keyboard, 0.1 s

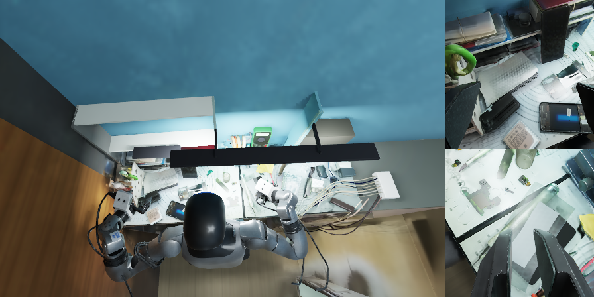R 152 900 206, -54 78 33, 47 -5 88, 18. L -323 788 166, 25 58 77, 95 -1 -30, 82. Camera 1046, 0 91 42, 100 1 0

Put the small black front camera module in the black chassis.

R> a9 f7 q7 l3 x1
